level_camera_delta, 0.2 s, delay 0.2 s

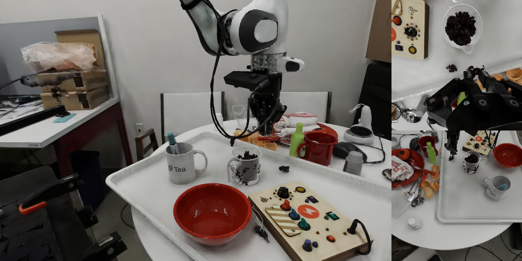R 184 269 609, 0 100 -1, -44 1 90, 17. Camera 396, -3 39 92, 100 7 0

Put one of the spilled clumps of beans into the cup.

R447499463501500500483
